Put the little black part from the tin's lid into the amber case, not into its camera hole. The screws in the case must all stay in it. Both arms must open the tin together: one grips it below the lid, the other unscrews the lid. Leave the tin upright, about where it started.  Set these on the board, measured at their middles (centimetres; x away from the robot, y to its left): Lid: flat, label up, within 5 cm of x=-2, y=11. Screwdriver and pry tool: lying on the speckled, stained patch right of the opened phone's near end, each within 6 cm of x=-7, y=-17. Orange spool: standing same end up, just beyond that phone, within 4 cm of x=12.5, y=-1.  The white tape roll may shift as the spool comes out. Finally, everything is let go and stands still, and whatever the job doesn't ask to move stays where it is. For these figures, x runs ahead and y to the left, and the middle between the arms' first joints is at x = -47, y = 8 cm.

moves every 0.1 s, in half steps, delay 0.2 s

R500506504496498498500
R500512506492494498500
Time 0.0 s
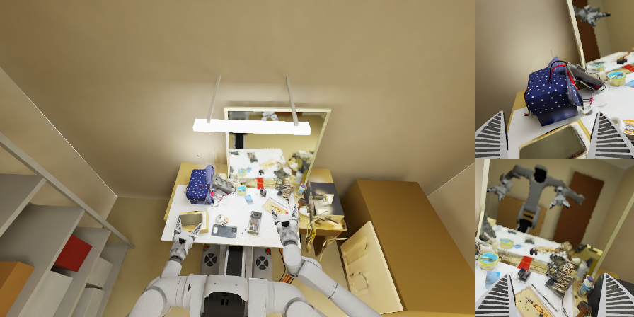C550 R559758375507538592595470505119e609728235 L430776368509535593594528480119e374722222

R501520510488490495489
R505528512484490495489
R503528514482488495500
R503516510488492495500
R503518510488492495491
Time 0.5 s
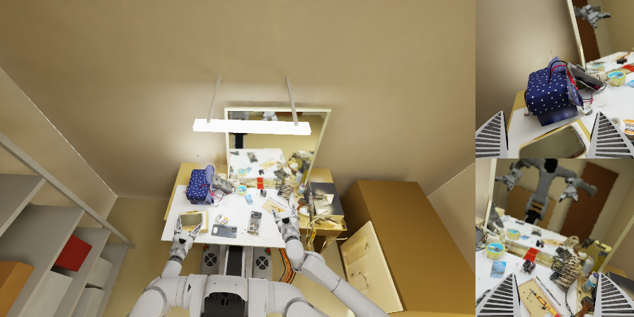C550 R559763378501548588593468516107e611726240 L430776368509535593594528480119e374722222

R501524512484490495491e508496538
R503528514484488495500e509494544
R503516514490490495500
R505516514488490495490
R503522514484488495490
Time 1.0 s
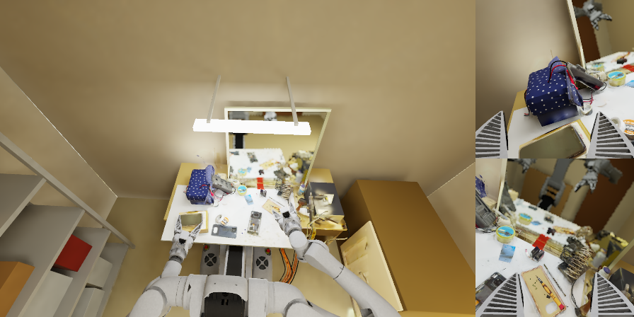C550 R559768380496558581590467528097e613723250 L430776368509535593594528480119e374722222

R503526514482488493500
R503520510486492495500
R501518510486490495491
R501524512484488495491
R505524518484488493500
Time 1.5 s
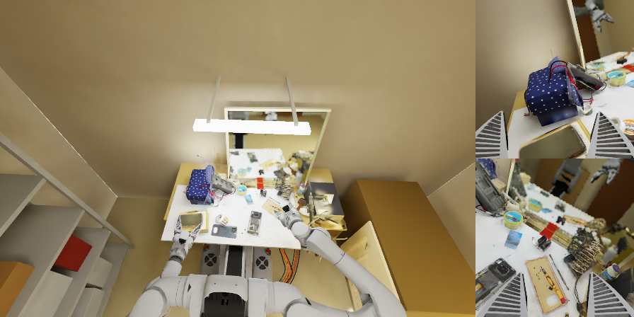C550 R559775383491571570585469543080e615719260 L430776368509535593594528480119e374722222

R507516514488490495500
R505516514488490495490
R505522516484490493490
R508496538487488491500e502524594
R507482544490486493500e500524600
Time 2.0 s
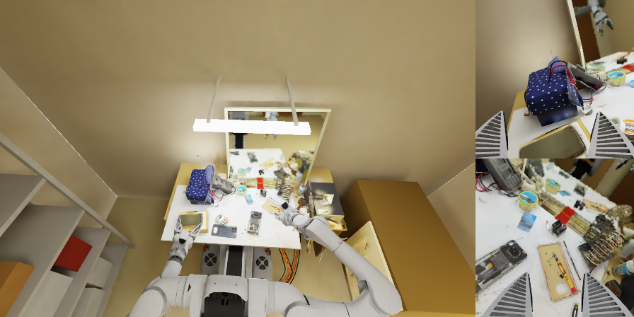C550 R559784382488579560581473553066e615718269 L430776368509535593594528480119e374722222

R505484548485484491491e495522615
R507486554483480489491e488530629
R505488556479478489500e482520635
R499482554481478489500e484504627
R495482556481478489490e484482625
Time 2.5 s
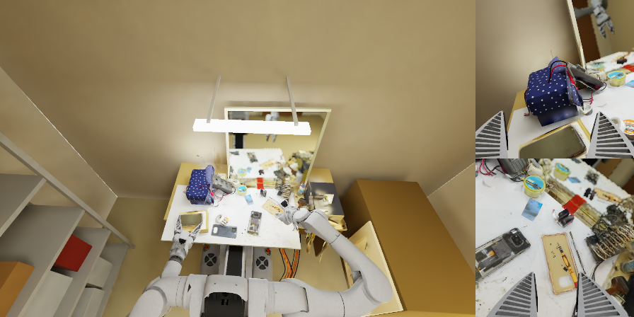C550 R561790383487585551577477560057e614723279 L430776368509535593594528480119e374722222

R497484554479476487490e481466619
R503484556479476487500e481458611
R507478550483482489500e482458591
R509476550485484489491e479462581
R507478550489484491491e478468569
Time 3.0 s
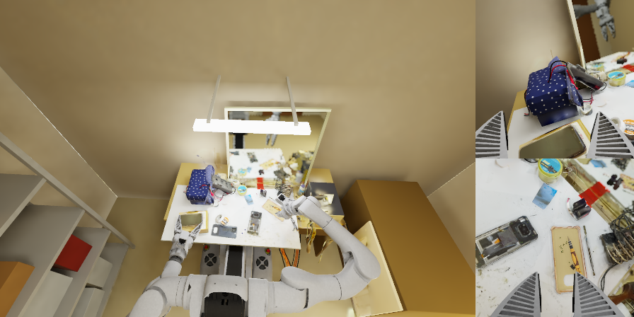C550 R561796386485593533566485573046e611723295 L430776368509535593594528480119e374722222

R499486544492486495500
R496496528492490496500
R495502524490490497490
R497510524488488497490
R498510528488488495500
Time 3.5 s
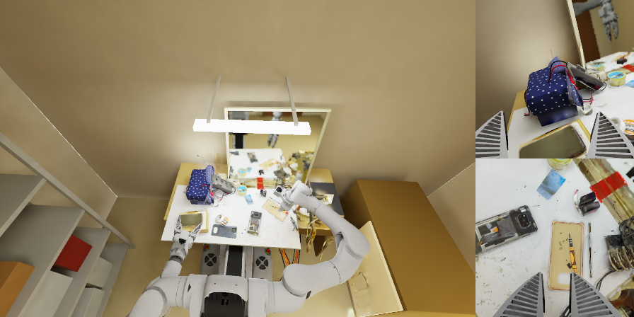C550 R562798392488598517556492582028e606718310 L430776368509535593594528480119e374722222

R497506524492490496500
R495508522494492498495e482478531
R501518520494494496495e482480529
R498510528496494498500
R495514522494494498500
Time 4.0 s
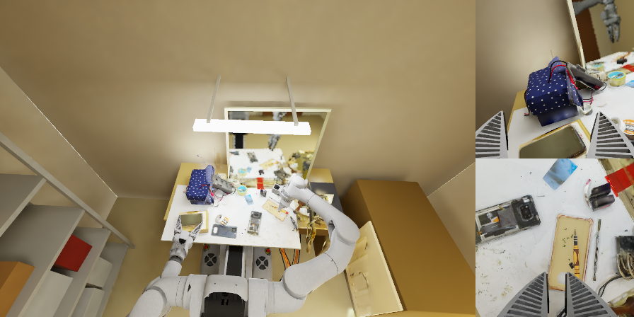C550 R563802396490599508550498586020e601715318 L430776368509535593594528480119e374722222

R501514516496496498500
R499516516
R501522516e491494513
R503528514e489496513
R499516522
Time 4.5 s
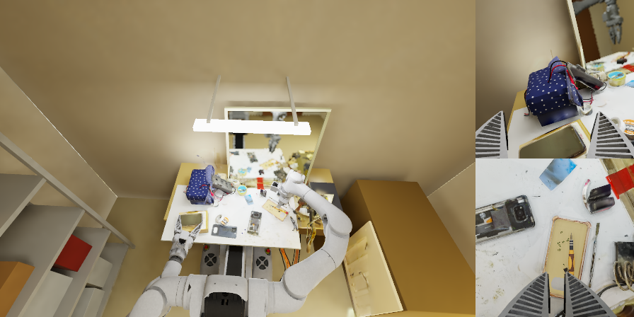C550 R563808399491600504548501588020e597714323 L430776368509535593594528480119e374722222

R499518516
R498524508498498500500
R498522506
R500520506
R502520508
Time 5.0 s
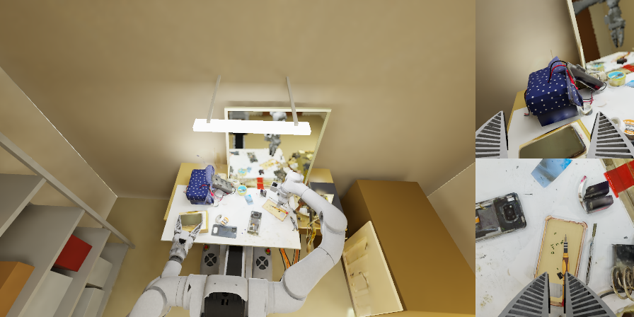C550 R563811403490599505548500588020e595715325 L430776368509535593594528480119e374722222

R502518508
R502516506
R502516506
R502514506
R502512506
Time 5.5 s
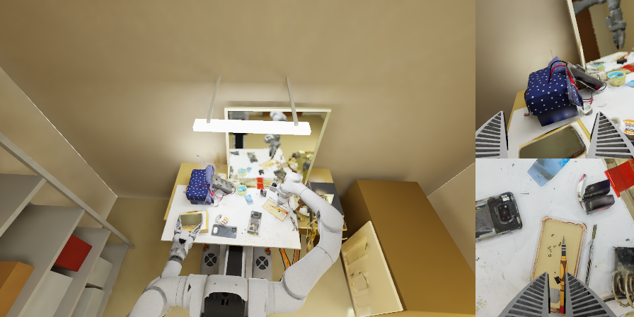C550 R563815405490599504548501588020e593717326 L430776368509535593594528480119e374722222

R502512506
R502512506
R502512506e496494504
R502510504e496494504
R499500510
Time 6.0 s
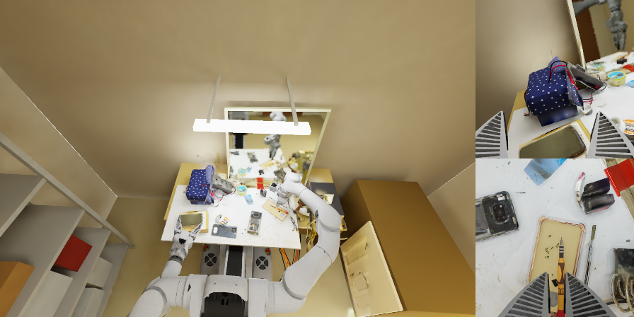C550 R564818405491600504548501588020e592718327 L430776368509535593594528480119e374722222

R498504508
R498508506
R498510504
R498510506
R498508506
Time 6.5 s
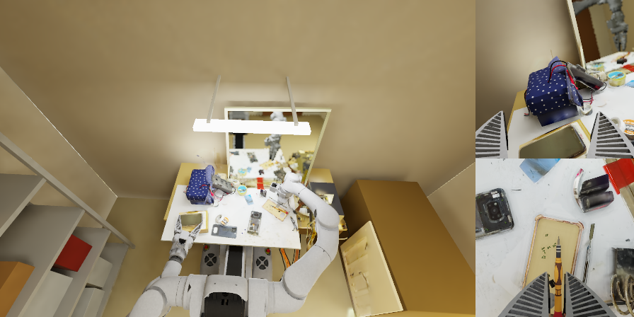C550 R564819407491599504548501588020e591718328 L430776368509535593594528480119e374722222

R498506502
hold
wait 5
R500506500
R500512500
R500520500
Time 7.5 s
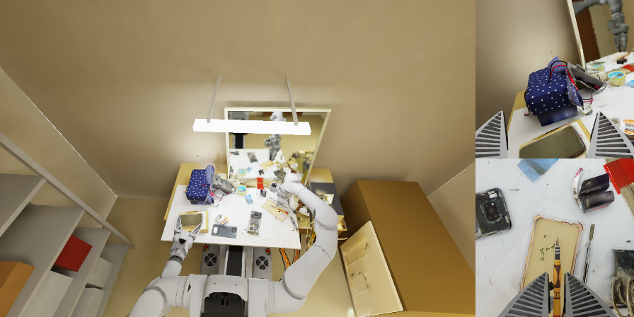C550 R564820408491599504547501588020e590719328 L430776368509535593594528480119e374722222

R500526500
R500524500
R500522500
R500522500
R498516498
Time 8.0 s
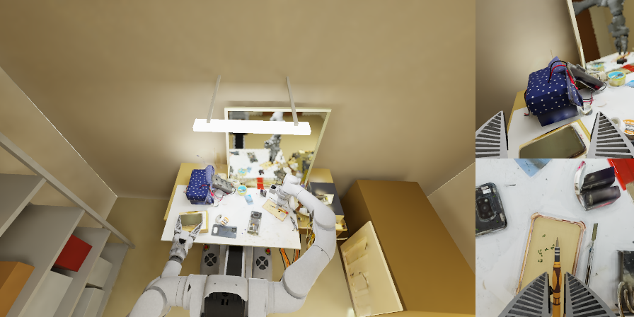C550 R564826408491599505547500588020e590721328 L430776368509535593594528480119e374722222

R498512498
R500510500
R500508498
R498506498
hold
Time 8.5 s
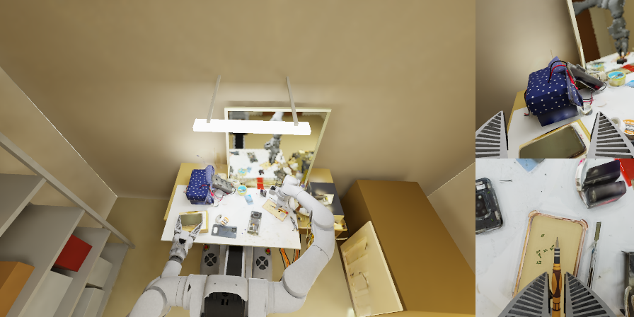C550 R564829408491600504547500588020e589723328 L430776368509535593594528480119e374722222

hold
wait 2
R500500500500502500495
R500500500500502500495
R500500498500502500492
R500500498500500500493
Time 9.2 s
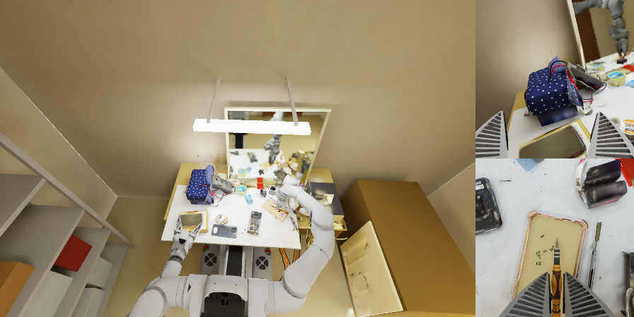C550 R564829408491599505548500588014e589723328 L430776368509535593594528480119e374722222

R502502498500500500494
R502502498500500500495
R500500500500500500495
R498498500500500500505
R498496500
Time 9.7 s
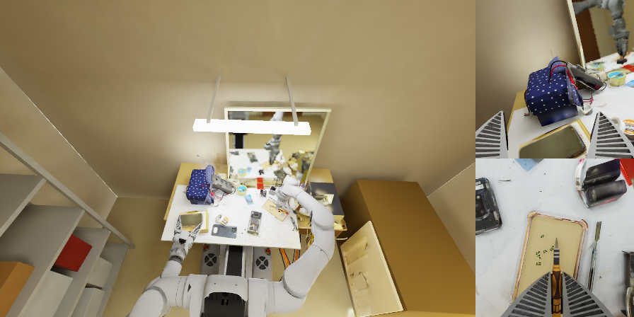C550 R564829408491599505548500588011e589723328 L430776368509535593594528480119e374722222

R498488500
R496480502
R498470504
R500466504
R502476504
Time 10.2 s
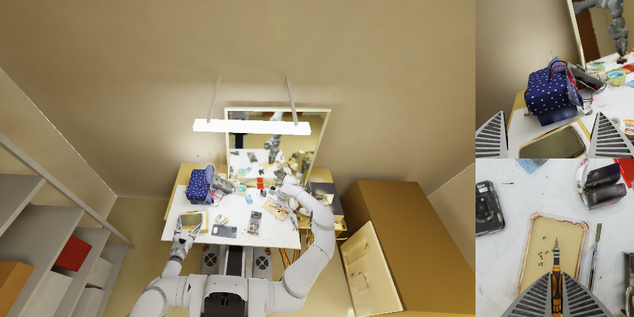C550 R563826408491599505548500588011e589722328 L430776368509535593594528480119e374722222

R502484504
R502486502
R504490502
R504494502
R504496502
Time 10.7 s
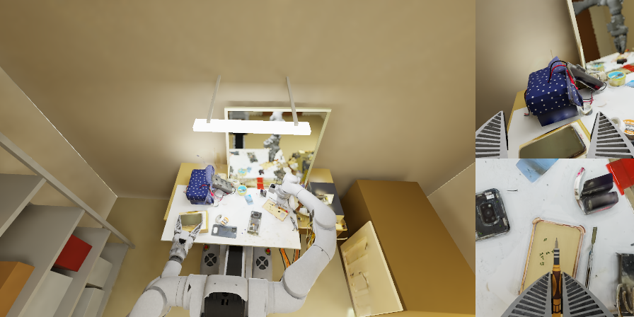C550 R563823408491599505548500588011e590720328 L430776368509535593594528480119e374722222

R502496502
R502498502
R504498502
hold
R499498490500504498500
R499500476500510498500
R495498480500508500500
R497502476498508502500
R494504472500510502500
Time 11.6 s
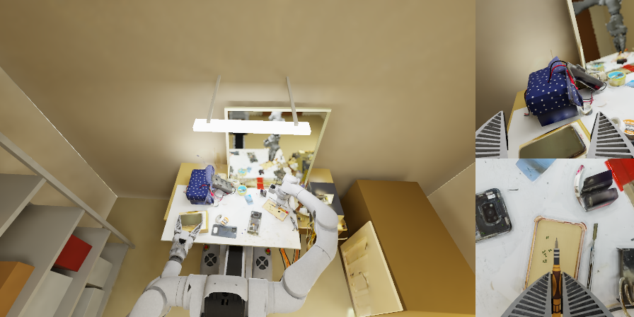C550 R563822405492600505552500585012e592720326 L430776368509535593594528480119e374722222

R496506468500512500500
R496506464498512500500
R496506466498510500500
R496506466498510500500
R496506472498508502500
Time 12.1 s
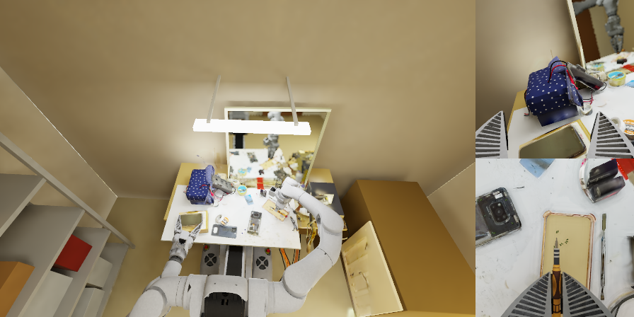C550 R562822399492600506559500581012e595721323 L430776368509535593594528480119e374722222

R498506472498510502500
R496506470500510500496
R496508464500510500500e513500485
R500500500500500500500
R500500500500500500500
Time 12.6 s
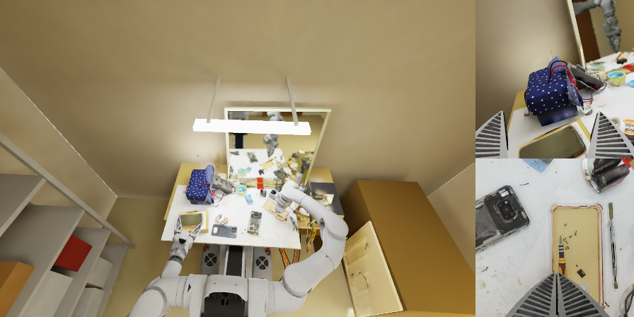C550 R560823391492600506566501575000e597722321 L430776368509535593594528480119e374722222

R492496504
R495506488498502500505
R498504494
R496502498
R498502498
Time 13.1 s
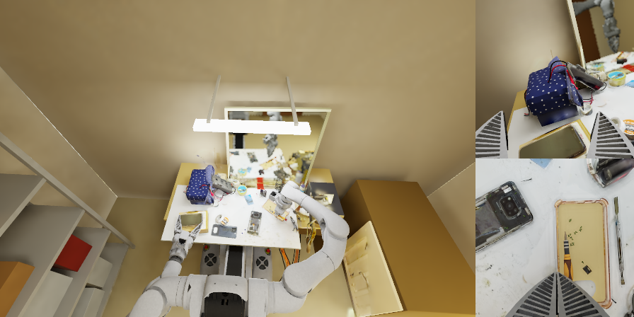C550 R560823392493600507566500575000e598722320 L430776368509535593594528480119e374722222

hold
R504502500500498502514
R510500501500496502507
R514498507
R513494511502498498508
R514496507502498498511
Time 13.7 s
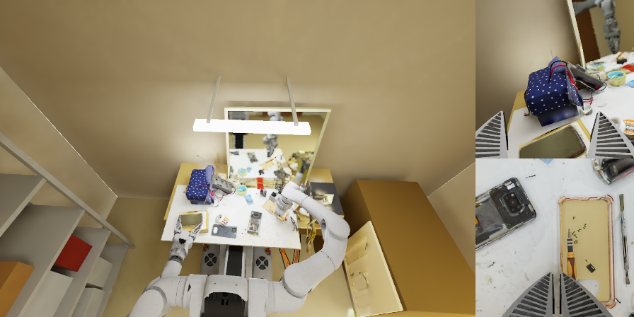C550 R561823391491599505565502576005e599721319 L430776368509535593594528480119e374722222

R513496509502498500507e506476500
R512496507e506474500
R509484519
R509490513502498500500
R510498505
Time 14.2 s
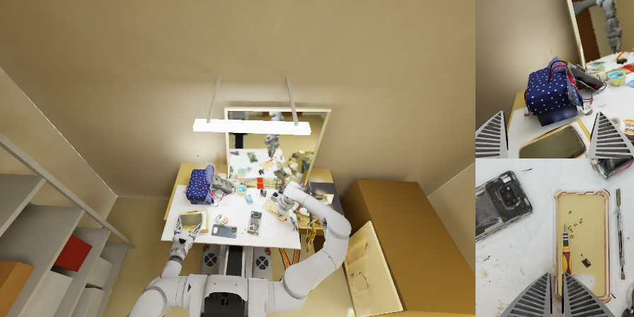C550 R564823391492600505564501577015e600718319 L430776368509535593594528480119e374722222

R513496509502496500500
R511496509
R513496509502498498506
R512496507502498498506
R512496507e506482498
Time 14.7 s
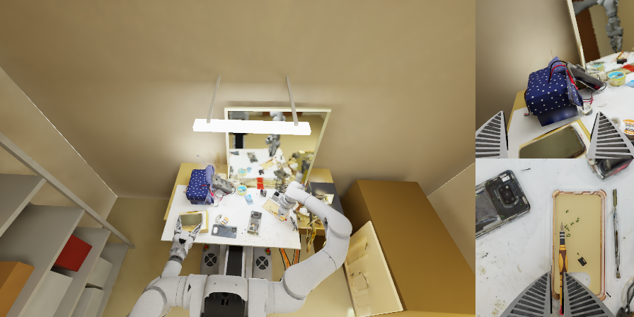C550 R566823391491600504563502578017e600717319 L430776368509535593594528480119e374722222

R513496509502498500500e506480500
R503490516
R499492510
R498498502
hold
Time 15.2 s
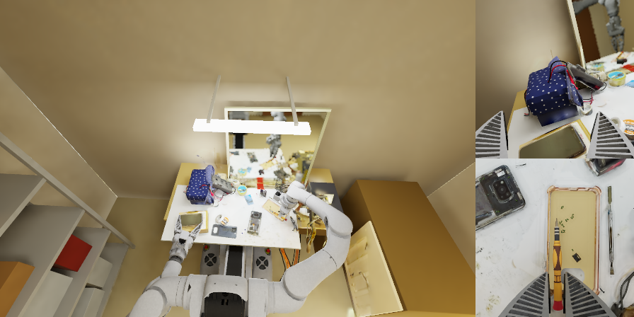C550 R568823392492600505562501578019e601715319 L430776368509535593594528480119e374722222

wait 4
R500504502
R500508504502498500500
R502518504
R504524502
R506518502500498498500
R504514502
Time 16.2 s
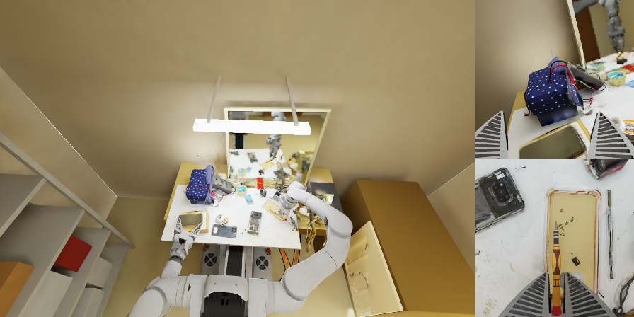C550 R567825393491599506561501579019e600715319 L430776368509535593594528480119e374722222

R504516502
R504516500
R506512500
R504508502
R504508502
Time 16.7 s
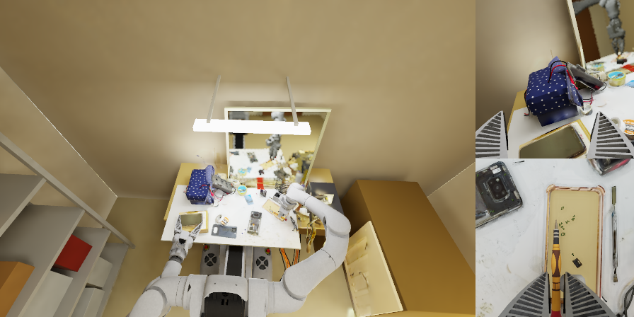C550 R567827393491599506561501580019e600717319 L430776368509535593594528480119e374722222

R504506502
R504504502
R504502502
R504502502
R504502502500500498495
R504502502500500500495
R504502500500500500491
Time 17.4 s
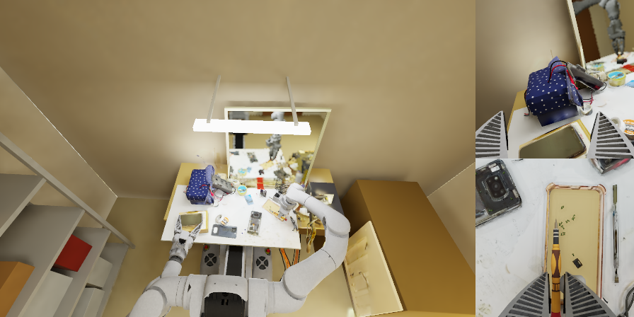C550 R567828393492599506561500580018e600717319 L430776368509535593594528480119e374722222

R502500498500500500493
R500500500500500500494
R500500500500500500495
R500500500500500500495
R500498500500500500505
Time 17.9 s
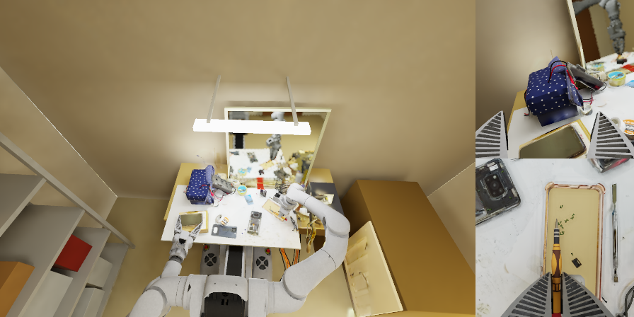C550 R568828393492599506561500580011e600717319 L430776368509535593594528480119e374722222

R500496500
R500486500
R500478500
R502470502
R502466502
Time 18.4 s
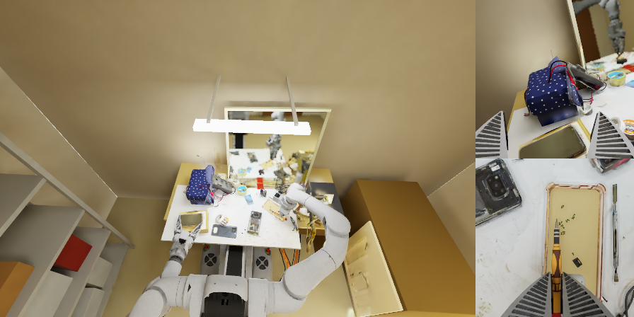C550 R567826393491599506560501580011e600716319 L430776368509535593594528480119e374722222

R502474502
R502482502
R502486500
R502490500e502482502
R502494498e500486502
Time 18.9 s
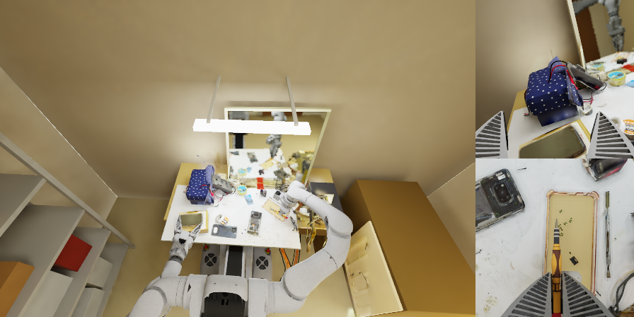C550 R567821393491599506560500580011e601714319 L430776368509535593594528480119e374722222

R495490508
R494494504
R494496504
R494496504
R494496502
R496498502
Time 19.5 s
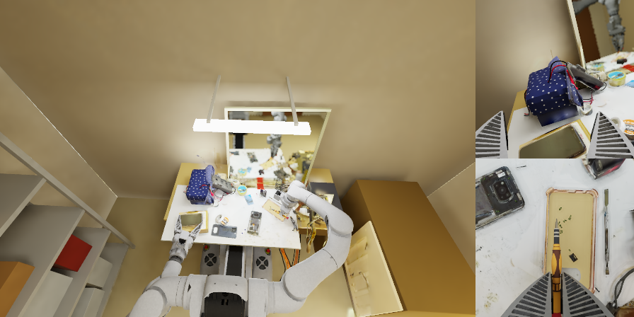C550 R568821393492600506560500580011e601712319 L430776368509535593594528480119e374722222

hold
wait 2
R497500488500504500500
R495500476502508500500
R496506464500510500500
R498510460498512500500
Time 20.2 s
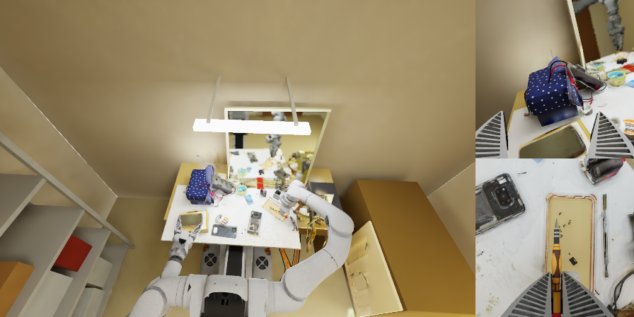C550 R566820392491599508563499577011e602713317 L430776368509535593594528480119e374722222

R500510460498512500500
R499510458498510500500
R497510458498510500500
R498508464498508500500e513494479
R500510464500508500500e515490479
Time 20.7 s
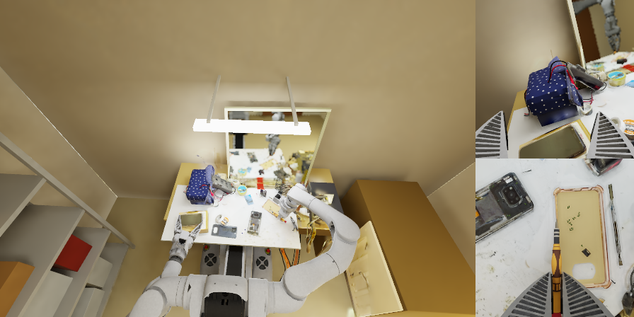C550 R564821384491599509570500571011e605714312 L430776368509535593594528480119e374722222

R497498476504510502500
R494500472502510502500
R496504468500510502500
R496506462498510500500
R498506462498510500500
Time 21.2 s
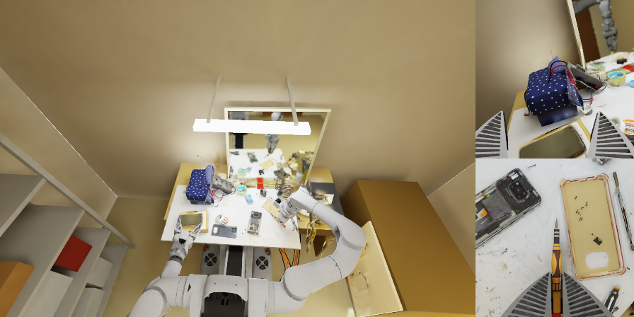C550 R563821379490599512576499565011e608714307 L430776368509535593594528480119e374722222

R498506466500508500500
R498510468500508500500e511490477
R494510468500508502500e511490479
R491498483504508502500
R492504474502508502500
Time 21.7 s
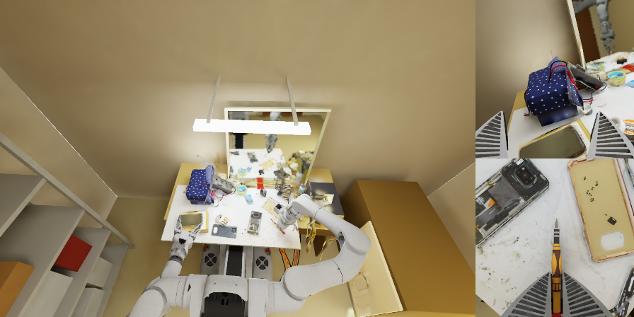C550 R561823371491599513581500559011e610714302 L430776368509535593594528480119e374722222

R494510468500508502500
R497510476
R495516476
R494522474498502500500
R494524472
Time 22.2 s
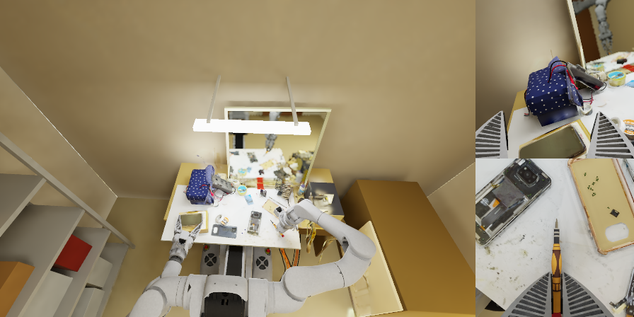C550 R560824366491598515584500554011e612714297 L430776368509535593594528480119e374722222

R497518480
R497518484
R499518486
R501516490e500492498
R502514494e500490500
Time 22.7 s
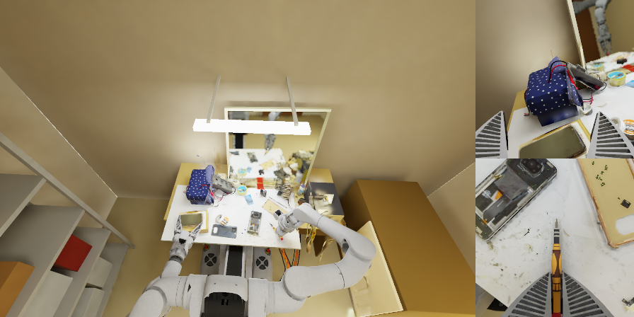C550 R559827363490598514585501553011e612715296 L430776368509535593594528480119e374722222

R501498512
R502502506
R504504500500500498514
R504504500500500498514
R502504496500500500509
